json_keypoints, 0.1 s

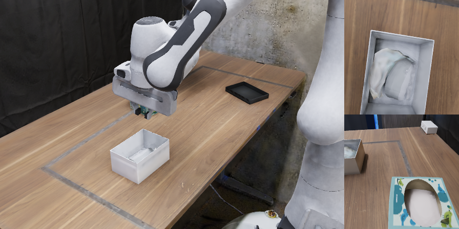R 679 -88 211, 13 73 -67, 98 -18 0, 0. L 510 306 190, 13 -1 -99, 99 9 13, 23. Camera -66 1006 701, 49 -72 -50, -83 -56 0
{"right": {"points": [662.7, -175.5, 291.0, 669.0, -86.0, 210.7, 688.7, -89.6, 210.8]}, "left": {"points": [494.2, 307.7, 308.7, 531.4, 308.1, 192.6, 488.8, 304.4, 186.9]}}

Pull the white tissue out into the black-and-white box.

{"right": {"points": [662.7, -175.7, 290.8, 669.0, -86.1, 210.5, 688.6, -89.7, 210.5]}, "left": {"points": [494.0, 307.7, 308.6, 533.4, 308.5, 192.8, 486.5, 304.5, 186.5]}}
